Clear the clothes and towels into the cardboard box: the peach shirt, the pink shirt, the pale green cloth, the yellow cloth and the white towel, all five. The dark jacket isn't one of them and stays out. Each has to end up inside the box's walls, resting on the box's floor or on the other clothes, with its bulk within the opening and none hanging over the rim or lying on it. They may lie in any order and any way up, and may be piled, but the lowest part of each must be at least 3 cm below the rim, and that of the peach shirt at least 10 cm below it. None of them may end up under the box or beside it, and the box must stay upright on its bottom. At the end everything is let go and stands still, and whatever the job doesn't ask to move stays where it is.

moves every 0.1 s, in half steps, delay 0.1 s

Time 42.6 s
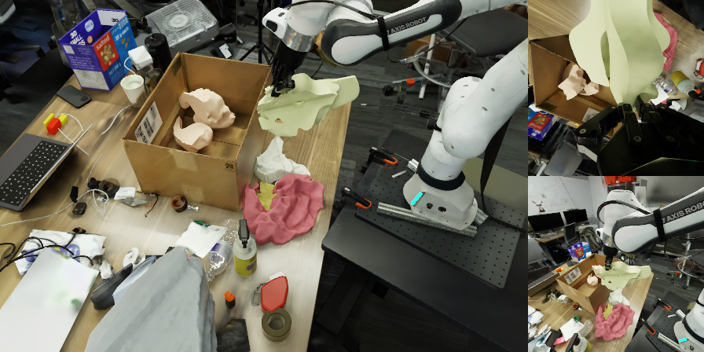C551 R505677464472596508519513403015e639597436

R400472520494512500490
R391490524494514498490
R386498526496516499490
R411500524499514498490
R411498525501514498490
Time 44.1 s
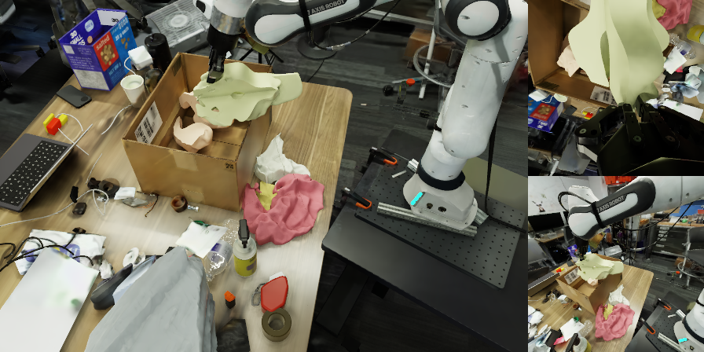C551 R462672470469595504508507401015e601602450

R415496525504512501490
R411500524504514499490
R407498524504514499490
R394496525504516501490
R413498524504514501490
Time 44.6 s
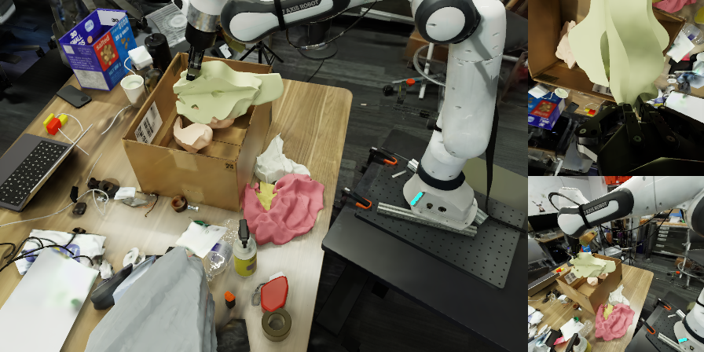C551 R448671472468595504504506400015e588608453

R410506527504514501490
R405510530504516499490
R395512531504516501490
R415510527506514502490
R419532526506514502490
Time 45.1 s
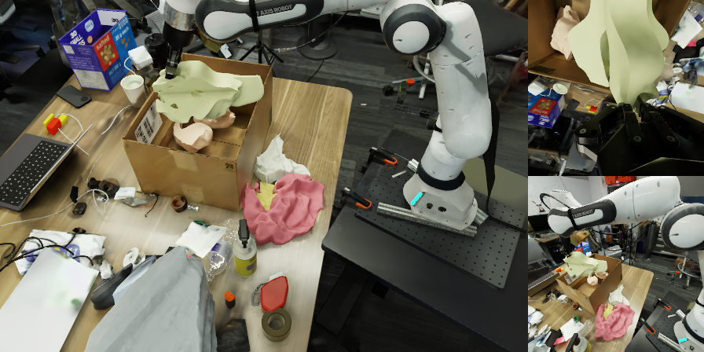C551 R434672474467594503500504400015e575618456

R425550526506514500490
R425562528508514500490
R438578525508514500490
R452588521508512500490
R463592518510510501490
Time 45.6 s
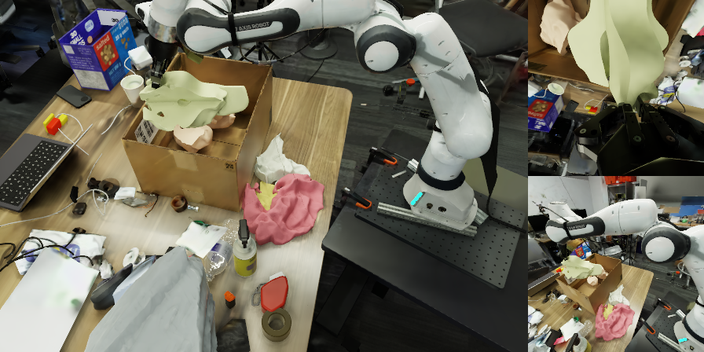C551 R424683476468595503498502400015e564630457

R470560518510510503490
R476560518511508505490
R483566516511508505490
R487580517511508505490
R492566514510508503490
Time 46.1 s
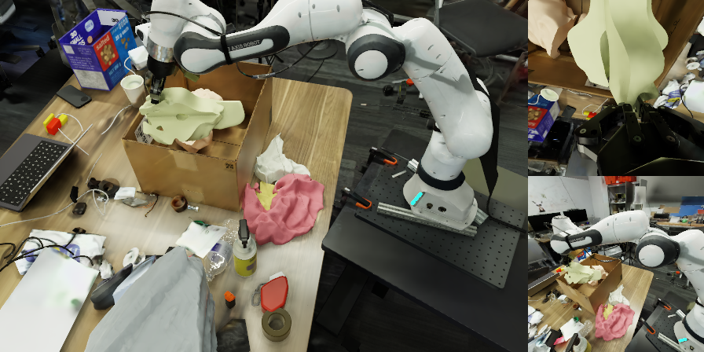C551 R420698476468595503497502400015e560636458

R493572515510508503490
R493576515510508503490
R493588515510508503490
R495568515511508503490
R495574515511508503490
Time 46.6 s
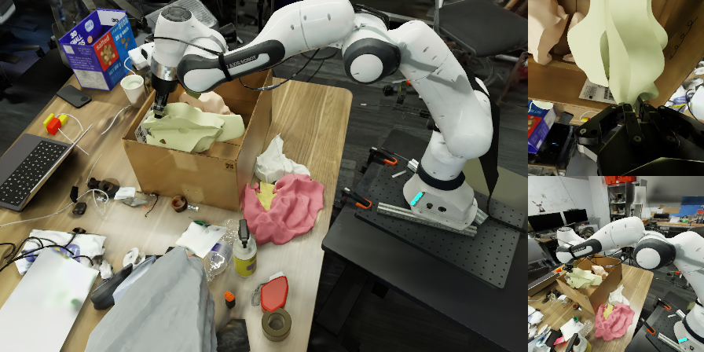C551 R420712476468595503497502400014e559639459

R494576513511508503490
R495588511510506503490
R495568511510506503490
R492572512509506505490
R492576512511506505490
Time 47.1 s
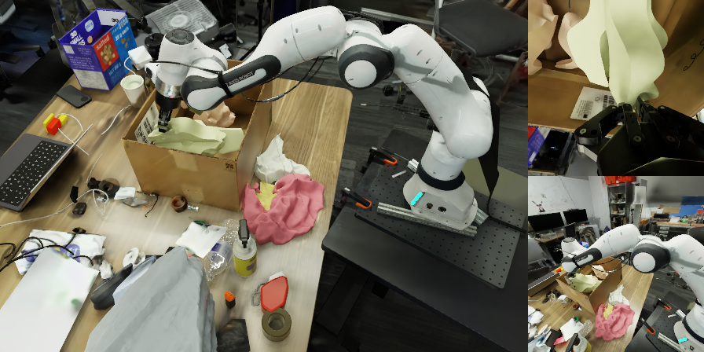C551 R420726477468595503496502400014e557643459

R494580513511506503490
R495568511510506503490
R493560510510506503490
R491550510509506505490
R491544510511506505490
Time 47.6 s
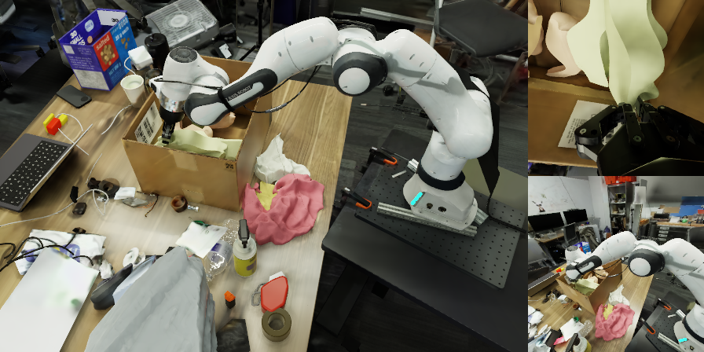C551 R420740477469595503496502400014e555648460

R491540510511506505490
R491534510510504503490
R491528510510504503490
R490524512510504503490
R488520511511504505490
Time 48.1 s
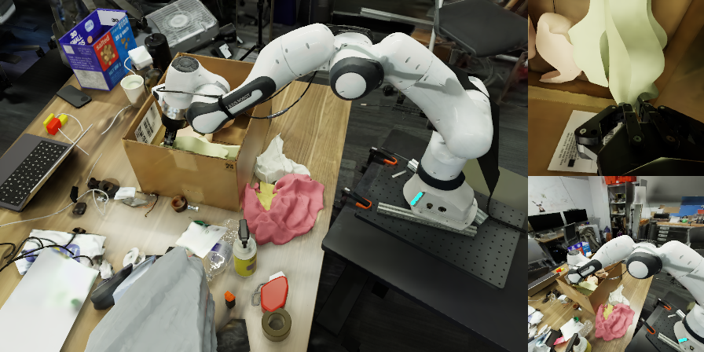C551 R420746477469595503495502400014e554651460

R486520511511504505490
R486522511511504505490
R488516511509504505526
R488510511509504505526
R488506511509504505526
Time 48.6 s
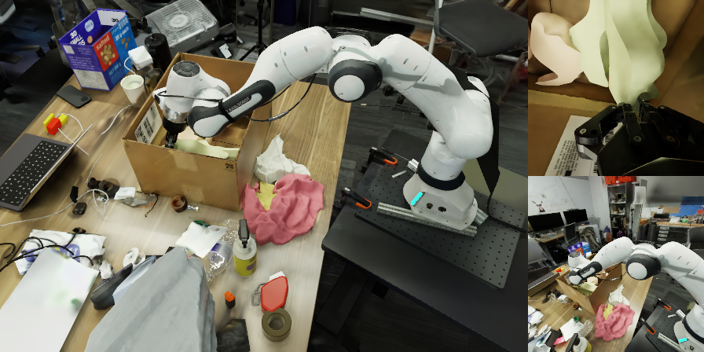C551 R420750477468595503496502400019e553653460

R488502511509504505517
R488504511510504503508
R488504511510504503500
R489504507510504503500
R491504503505504504500
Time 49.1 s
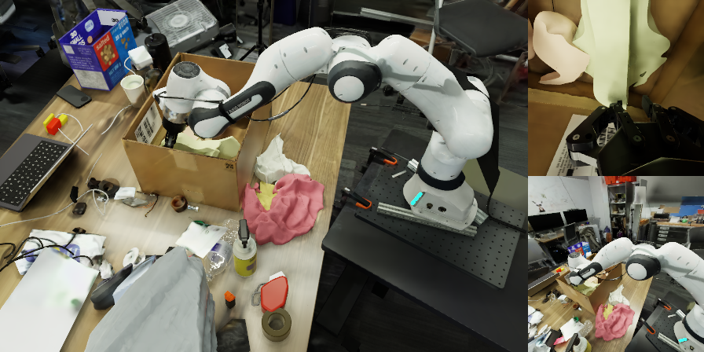C551 R420750478468594506495504400040e553653460

R493504502
R497502503
R499500504
hold
hold
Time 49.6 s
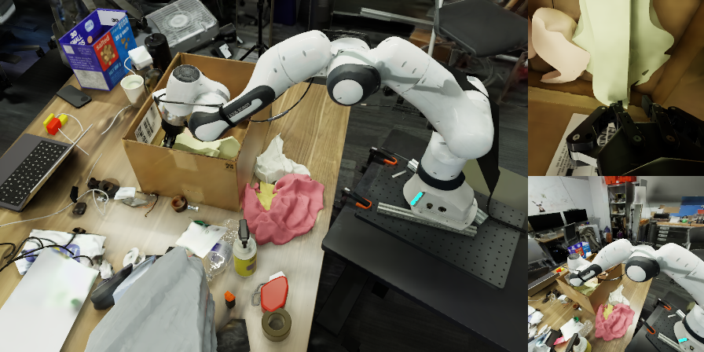C551 R419750478466594508493506400040e552654459

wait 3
R511456497
R520412496
R530370492
R543346488
R561340483498500491500
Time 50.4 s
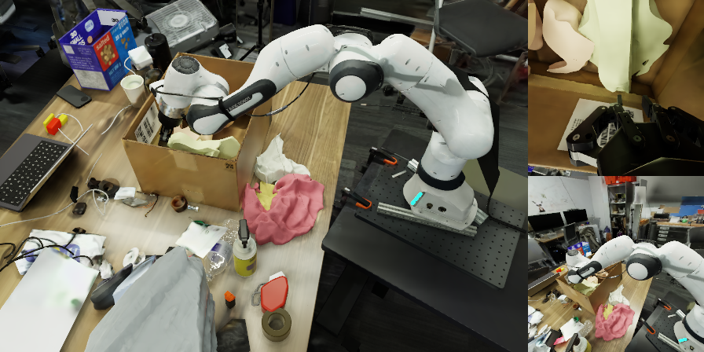C551 R416739479463592509493507401040e554649458

R573344480497500489500
R593358469495500488500
R608372461493500488500
R625412452493504483500
R635444447489506480500
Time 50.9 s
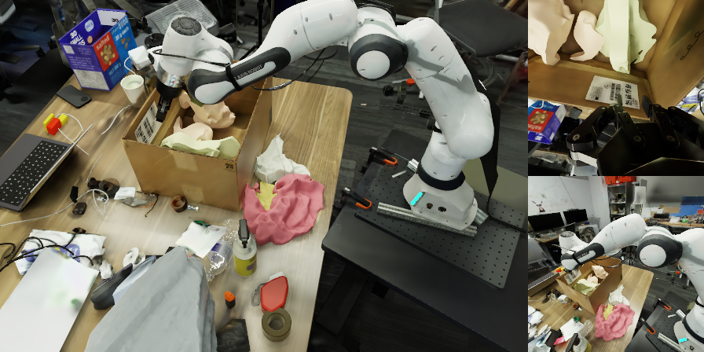C551 R422711478463592511492509401040e563632457

R640468444488510478500
R641486440487510479500
R642496438487510479500
R644500439487510479500
R644500439489510480500
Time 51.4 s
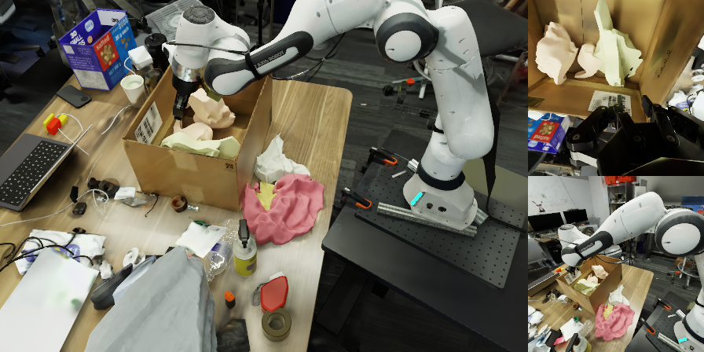C551 R439705472472595510486506401040e574619454

R644498439489510482500
R644496439489510482500
R617494452490506484500
R617494452490506484500
R619496450490508484500
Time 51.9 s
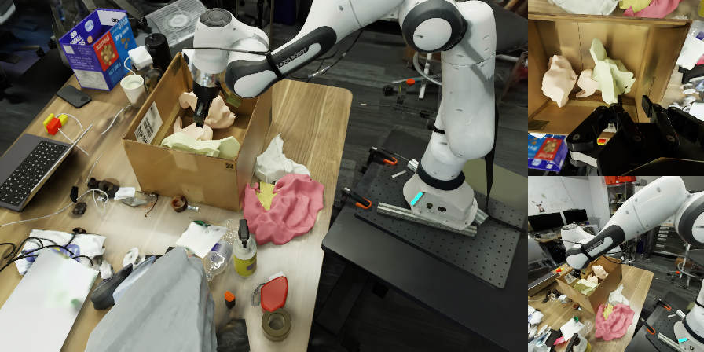C551 R455705465479597509481505402040e584610451

R627498444488510484500
R607496451491508487500
R611494450491508487500
R617494450490508484500
R627496444489508482500
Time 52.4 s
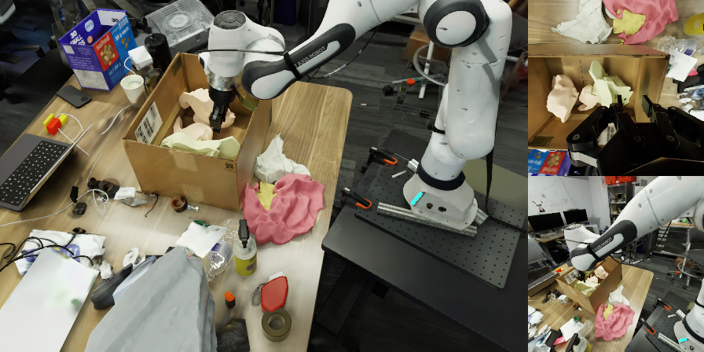C551 R469705459485599507475503403040e592605448

R606496454491506487500
R608496453491506487500
R616500449492508485500
R625504444490510484500
R628516442490510484505
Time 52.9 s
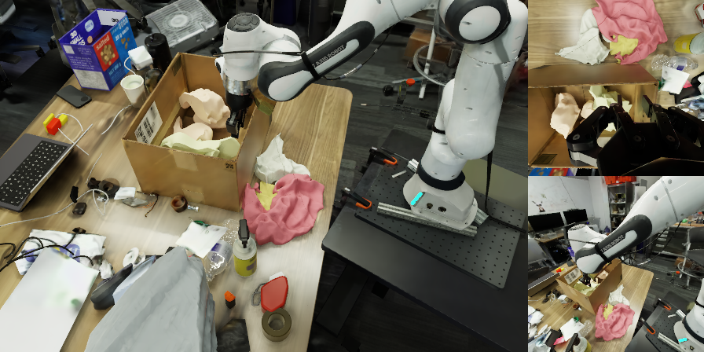C551 R482706454492600505471502404040e601601446

R630526443490510484505
R629534447491508487500
R619550452493506489500
R607560455493504494500
R594570459494502498500
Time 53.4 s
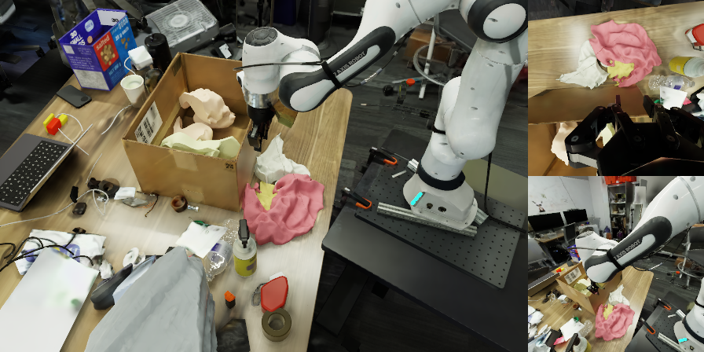C551 R499712447499600503466502406045e609599444

R585578461
R577582465
R572578467
R559556472
R549548475
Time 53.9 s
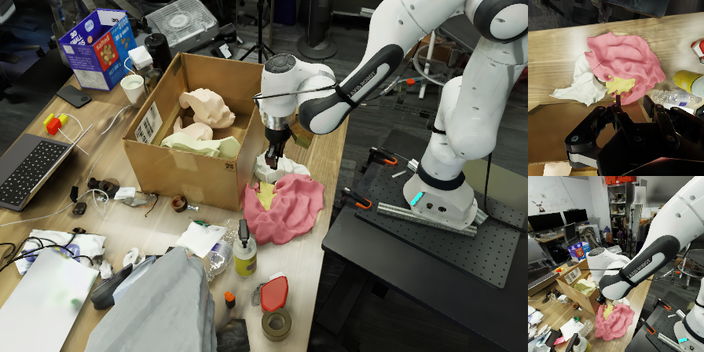C551 R509727443500600502466502406045e610598443

R542544477
R540542479
R537540480
R533536481
R530530482
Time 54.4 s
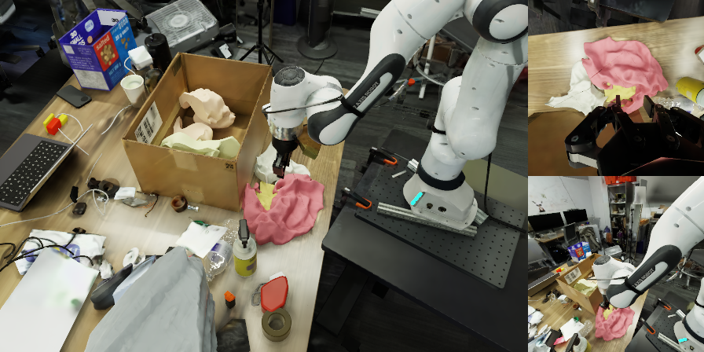C551 R514734441499600501466501406045e609599443

R528526483
R528524483
R528524483
R527524485
R525518487
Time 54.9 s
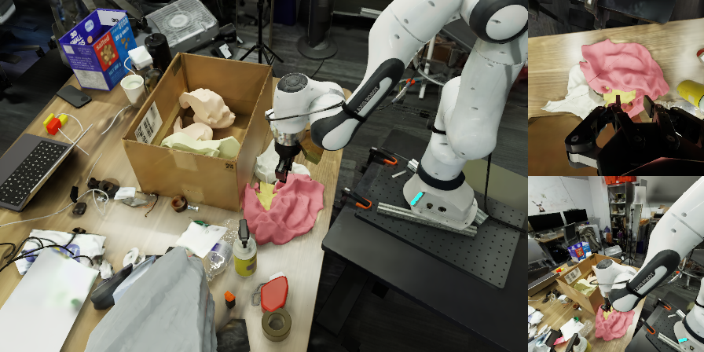C551 R516737440499600501465500406045e608599443

R522514488
R520510489
R520506489
R520506489
R520506489
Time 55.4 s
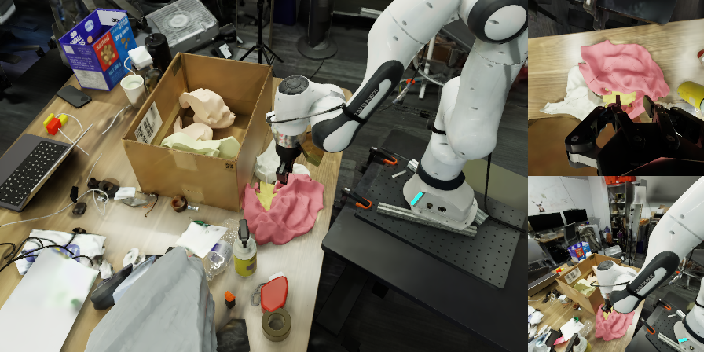C551 R516739439499600501465500406045e607599443

R517504491
R514502496
R508498500
R504494501
R501492502
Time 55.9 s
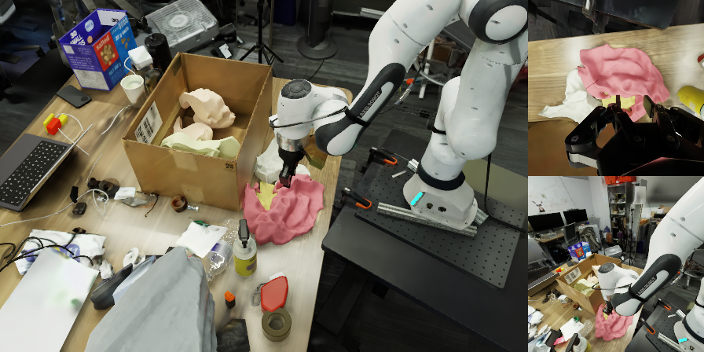C551 R518740438500600500466500406045e608599443

R501492502
R501494502
hold
hold
hold
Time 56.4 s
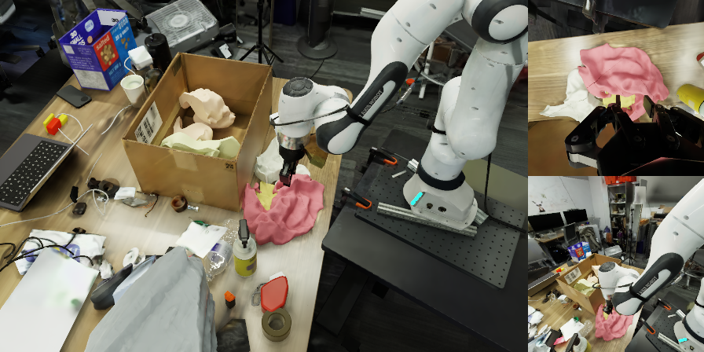C551 R518739438499600500465500406045e609599443

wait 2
R501532498501496498500
R501562498501494498500
R499590498501492498500
R494586498501492498500
R492596500501492498500
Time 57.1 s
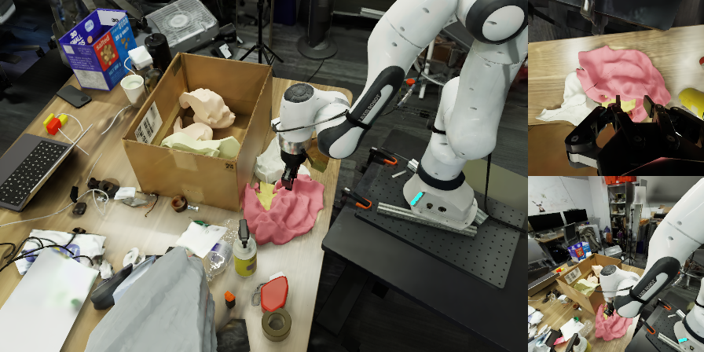C551 R520745437500600500466500406045e605600444

R487600502501492498500
R485608502502492499500
R484590504502494501500
R480588504
R478584504
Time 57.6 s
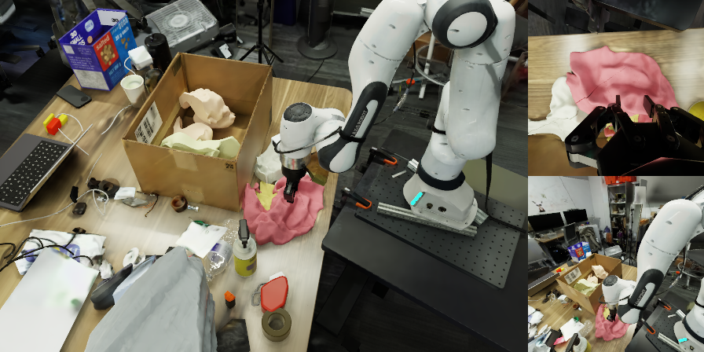C551 R522760437501600499470499404045e592605446

R478572504
R479560502
R479544502504500501460
R479530502504500501460
R480520502504500501460
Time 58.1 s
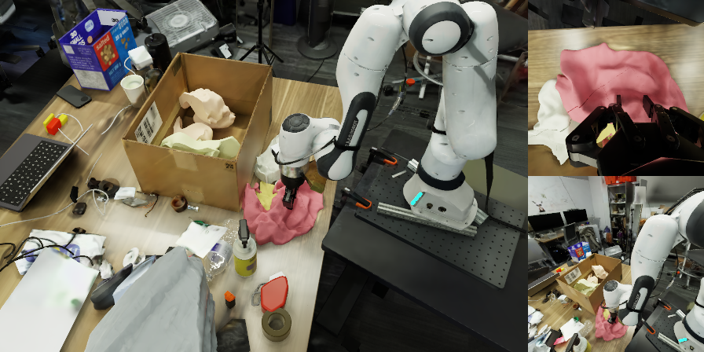C551 R521769437502600498470499404038e584610447

R482516503504500501467
R485516502504500501477
R489518503504498499486
R491518503504498499491
R493516504502500501491
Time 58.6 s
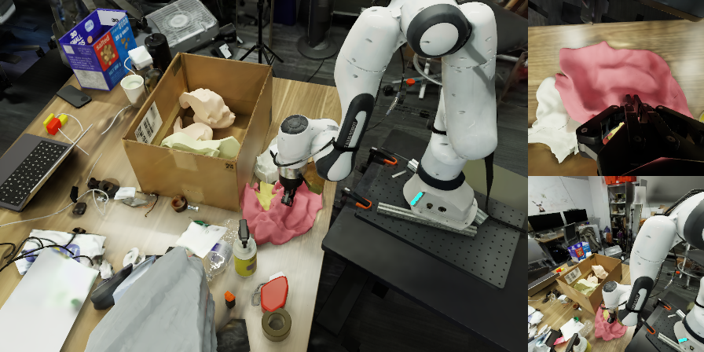C551 R520769437501600499471500404010e583610447

R495512503500500500491
R497510503
R498510501
R498510501
R499510502
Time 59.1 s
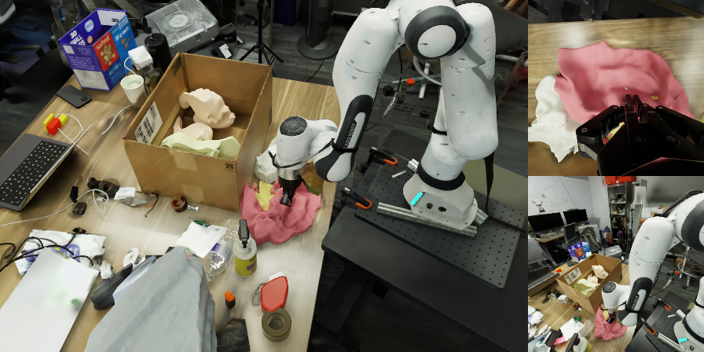C551 R519770437501600500471501404009e582611446

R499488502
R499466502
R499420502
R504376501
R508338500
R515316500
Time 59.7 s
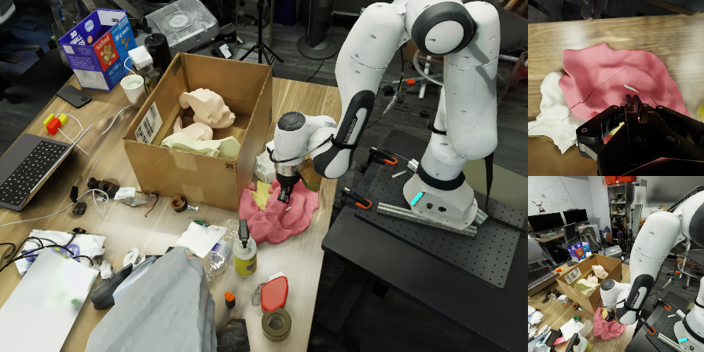C551 R517763437500600500469500405009e587608446

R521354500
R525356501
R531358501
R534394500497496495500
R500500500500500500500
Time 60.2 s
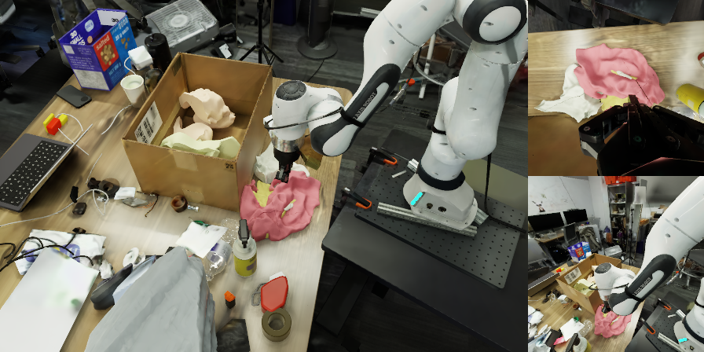C551 R515738438500600501469501405001e605600443

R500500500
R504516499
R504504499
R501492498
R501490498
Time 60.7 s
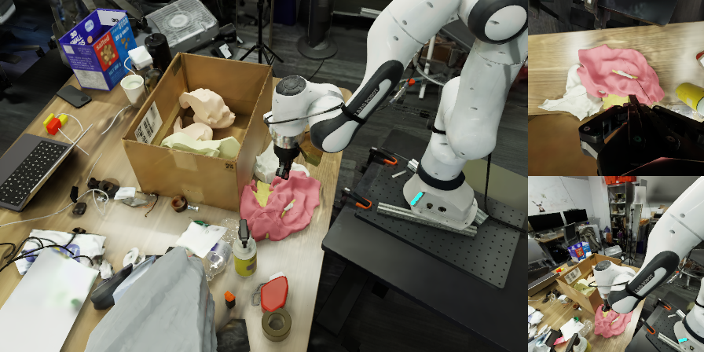C551 R515738438500600501468501405001e607599443

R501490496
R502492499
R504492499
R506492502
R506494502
